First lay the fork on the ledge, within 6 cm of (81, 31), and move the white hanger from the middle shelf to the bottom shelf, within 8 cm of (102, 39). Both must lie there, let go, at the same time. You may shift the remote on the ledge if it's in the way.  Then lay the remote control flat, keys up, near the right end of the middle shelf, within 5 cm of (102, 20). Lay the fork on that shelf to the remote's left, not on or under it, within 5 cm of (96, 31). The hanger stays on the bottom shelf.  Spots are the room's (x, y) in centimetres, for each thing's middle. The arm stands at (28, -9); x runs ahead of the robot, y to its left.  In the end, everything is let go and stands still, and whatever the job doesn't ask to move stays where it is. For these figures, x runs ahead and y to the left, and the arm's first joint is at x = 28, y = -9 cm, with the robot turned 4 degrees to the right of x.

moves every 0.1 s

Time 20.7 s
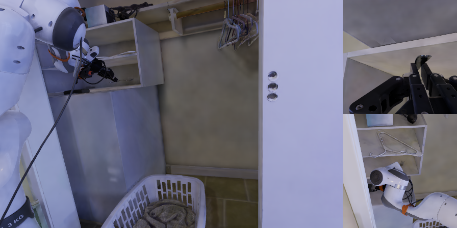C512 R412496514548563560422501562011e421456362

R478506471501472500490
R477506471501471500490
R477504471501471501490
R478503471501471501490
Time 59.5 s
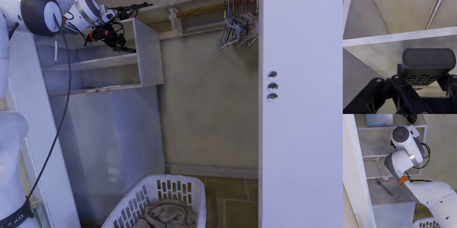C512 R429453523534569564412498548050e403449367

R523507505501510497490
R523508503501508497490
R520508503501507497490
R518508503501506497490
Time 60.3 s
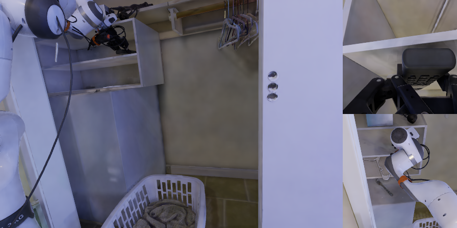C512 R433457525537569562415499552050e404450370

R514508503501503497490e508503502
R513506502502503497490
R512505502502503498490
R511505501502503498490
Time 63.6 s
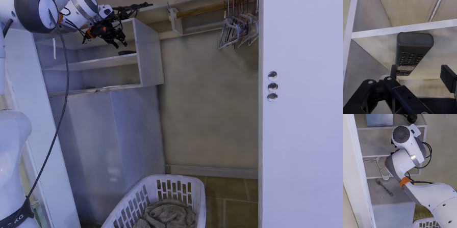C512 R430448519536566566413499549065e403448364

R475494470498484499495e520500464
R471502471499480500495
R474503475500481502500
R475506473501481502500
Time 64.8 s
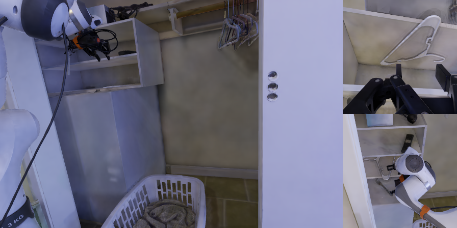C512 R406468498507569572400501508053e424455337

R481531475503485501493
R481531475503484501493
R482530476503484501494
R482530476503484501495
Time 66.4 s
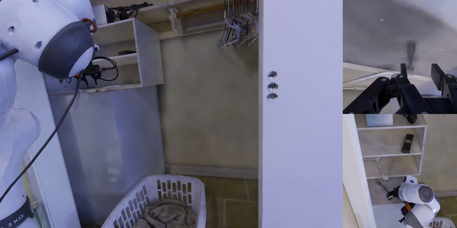C512 R390498481481569570404500474040e440472325

R504499500503496500500
R505497501503497501500
R506494502503498501500
R507494503
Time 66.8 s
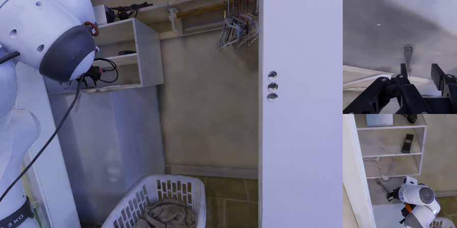C512 R390499480479568570404499472040e441474324

R507493503
R508494503
R507494503
R506495503
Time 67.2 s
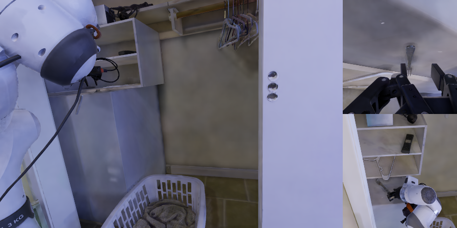C512 R391498480478567571404500471040e442475324

R503496503
R501497503
R499499502
R498500502
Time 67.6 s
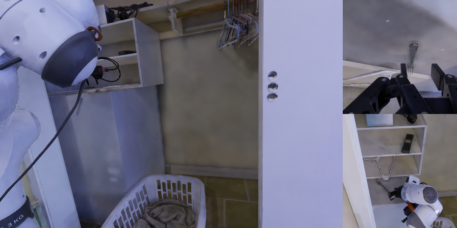C512 R392497481478566571404500471040e442476324

R498500502
R498500502
R498500502
hold
hold
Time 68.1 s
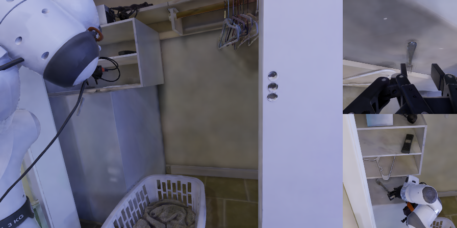C512 R391497481477566571405500470040e443476324

hold
R501501500
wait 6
R499505509499500500500
R497511518499499500500
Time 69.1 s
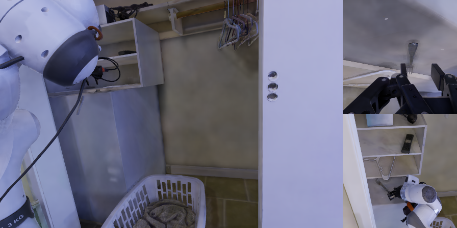C512 R392498482478567571404500471040e442475326

R495516525
R493518529
R493518527
R494516523
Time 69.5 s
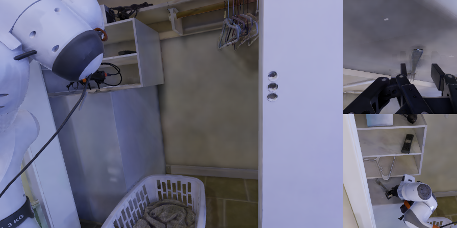C512 R390504488477568569405500469040e442473332

R496512516
R497509510
R498506506
R499506505
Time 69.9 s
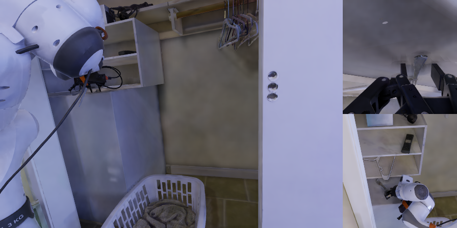C512 R390507491478569569405501469040e441471335

R498504504502499501460
R498504503502499501460
R498504502501499501464
R499505501501500501473
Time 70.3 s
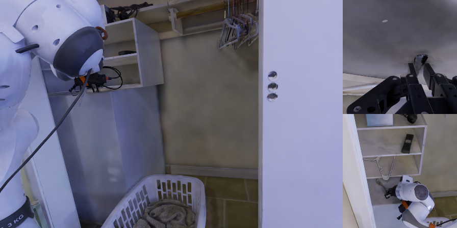C512 R389507492478568570405501469015e441471336

R499505501501500501482
R499505501501500501488
R499505500500500501489
R498506499500500501489
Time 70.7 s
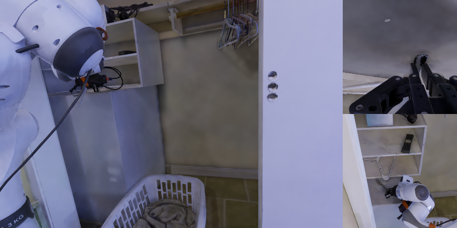C512 R390507492477567571405501469012e441471336

R499497495
R500489491
R502478486
R503468481
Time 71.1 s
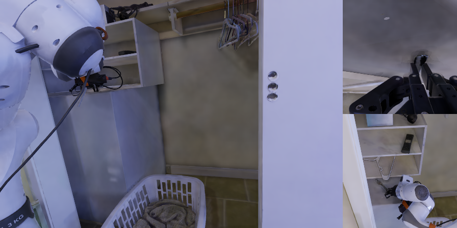C512 R389506492478567571405501469012e441471335

R504470482
R504477486
R503485489
R501490491
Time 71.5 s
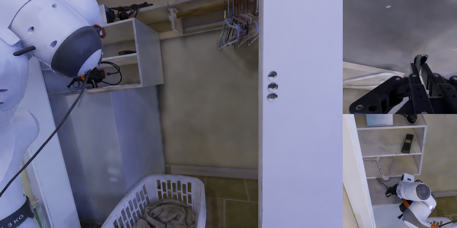C512 R390501490479566572405502470012e441471333

R501490491
R500490491
R501491492
R502494495
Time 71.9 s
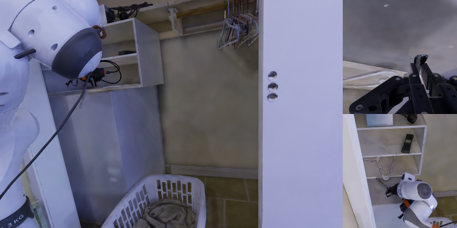C512 R390499488477567571405500470012e442472332

R502497497
hold
hold
R499501500
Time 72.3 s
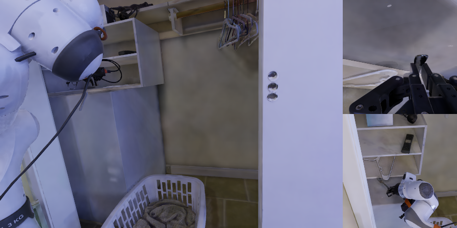C512 R391499488477567571405500469012e442473331

R498501501
R498501501
R499502501
R499502501
R499502501
R499501501
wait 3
R499490494500502500490
R498480488500503500490
R499460482500505500490
R502445479500506500490
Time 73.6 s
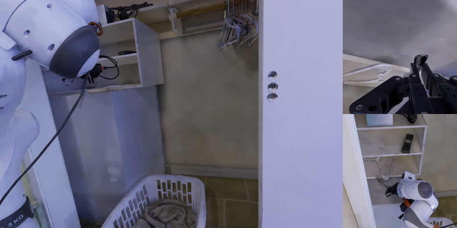C512 R388493485478567571405501470012e441472329

R506433483500506501490
R509427489500505501490
R511426499500504501490
R513426507500503501490
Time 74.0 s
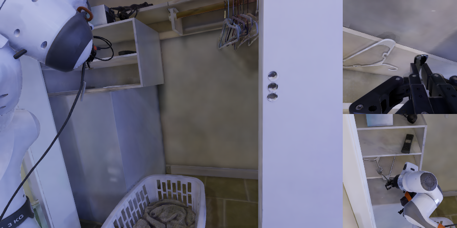C512 R390472481481567572403500474012e438469328

R514430522499505501490
R516435534499508500490
R518449544499512499490
R519462550499515498490
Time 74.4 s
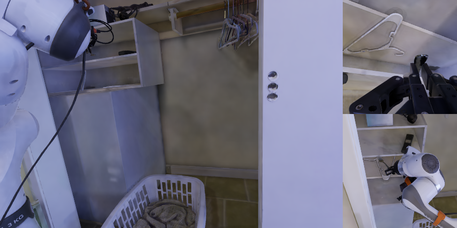C512 R393455488484566573402499479012e434463335

R520473550499517499490
R522482552499519499490
R524486552499521500490
R523489549500520500490
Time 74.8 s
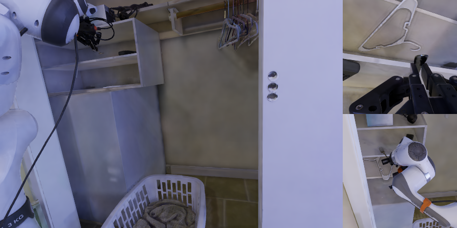C512 R397452501496568573400500494012e424455345

R523489551501521500490
R524489552502522500490
R523489549503521500490
R523491548503520499490
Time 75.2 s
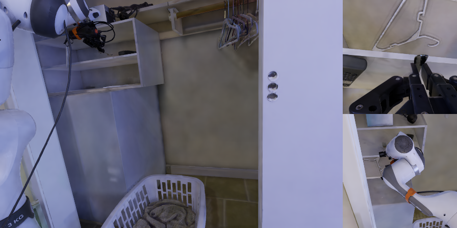C512 R401453514508569572401499511012e413450355

R522491544503519499490
R522491539503517499490
R519488527503513498490e473497526
R516492519504510499490
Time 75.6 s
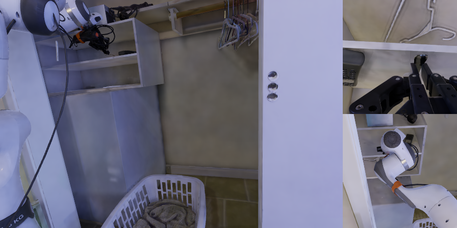C512 R404454524518569570403501524012e403448365

R515498514503507500490
R516504512503506500490
R515506512502505501490
R514506510502504500490
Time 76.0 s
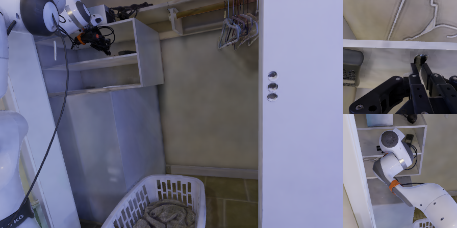C512 R405455526520569570404501527012e401448367

R512505509503503500490
R512505509503503500490
R512507509503503500490
R511510509502503500490
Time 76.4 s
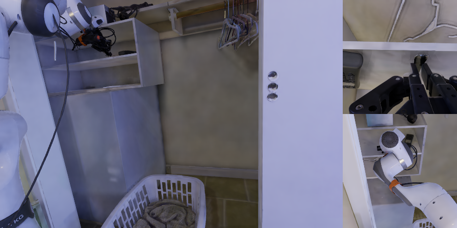C512 R406456528520569570404500528012e401448368

R510508508502502499490
R510506507502502499490
R510504506503502499490
R510504506503502500490
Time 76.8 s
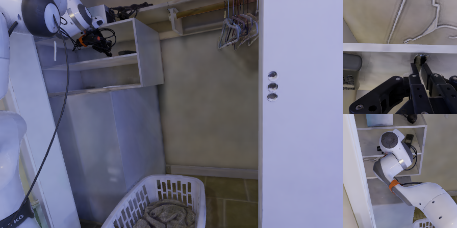C512 R406457528521569570404501528012e401448368

R510504506503502500490
R510504505502502500490
R509504505
R505503504
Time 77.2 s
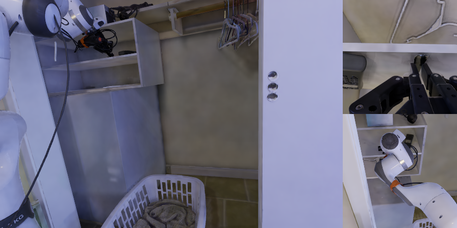C512 R408457529522567571404501530012e401448368

R501502503
R499502501
R499502500
R499502500
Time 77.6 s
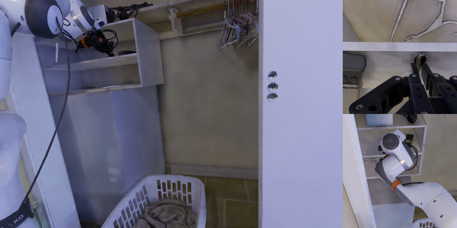C512 R408457530522567571404500529012e402449369

R499502500
R499502499
R500502499
R500502498
R500502498
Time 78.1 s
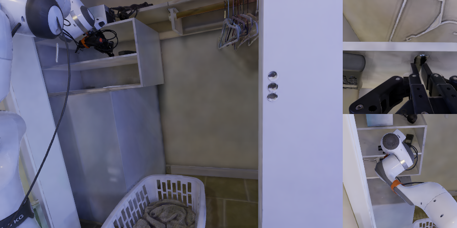C512 R408457530522567571404500529012e402449369

R500502498499501500517
R500501498499501500517
R498492491499501500516
R495483485499500500507
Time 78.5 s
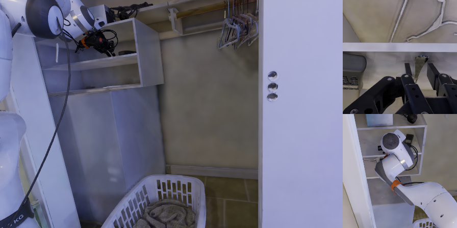C512 R409458530522567571404500530029e402449369

R491475473
R490470464
R492475466
R491483464
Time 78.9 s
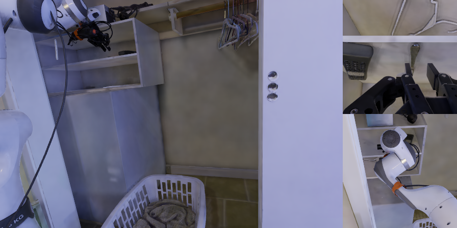C512 R405449520521567571404499530028e403447362

R489491464
R489494464
R493496471
R494497474
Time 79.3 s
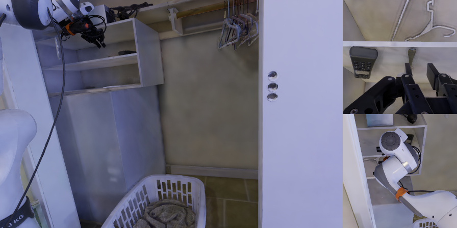C512 R402446511522568570405500530028e405447355

R495499478
R495499480
R495500483
R495500486
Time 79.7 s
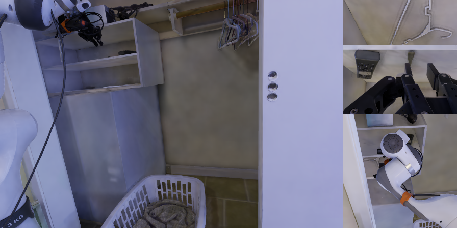C512 R401444505520568570404499529028e409447350

R496501488
R497501489
R497501489
R497501489
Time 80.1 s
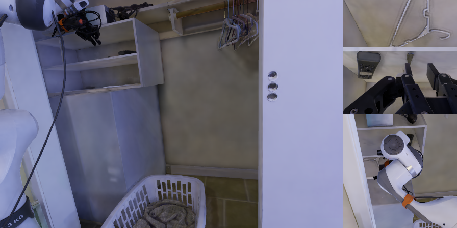C512 R400444502520568571404498529028e411448348

R498501492
R499502494
R500503497
R500503498
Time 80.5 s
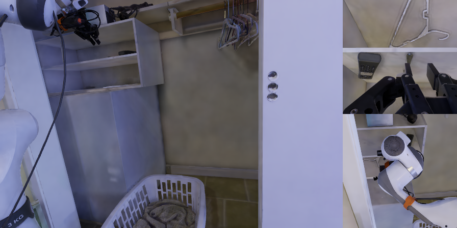C512 R399444501520568571404498528028e411448347

R500503499
R500502499501501497500
hold
hold
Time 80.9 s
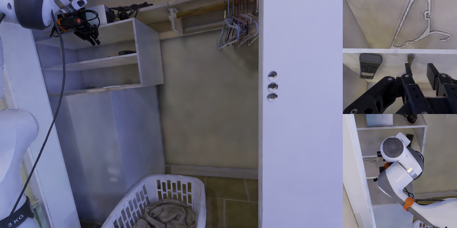C512 R399444500521568570404500529028e411448346

hold
R500499503
R500499503
R500499503
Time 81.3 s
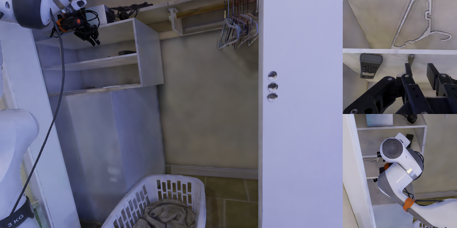C512 R399444500522567571404500529028e411448346

R500499502
hold
hold
hold
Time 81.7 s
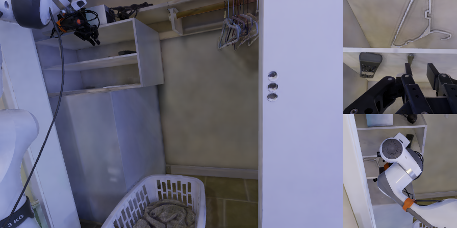C512 R399444500522567571404501529028e411448346

hold
hold
hold
hold
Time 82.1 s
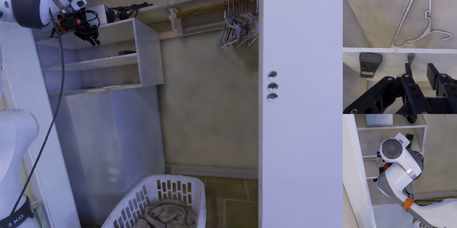C512 R399444500522567571404501529028e411448346

hold
hold
hold
hold
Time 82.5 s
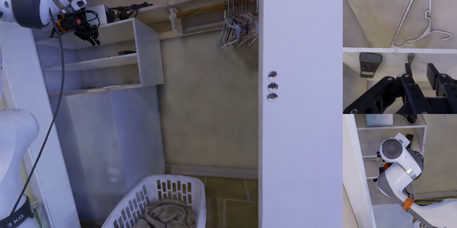C512 R399444500522567571404501529028e411448346

hold
hold
hold
hold
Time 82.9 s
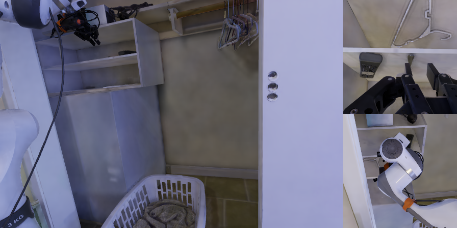C512 R399444500522567571404501529028e411448346

done
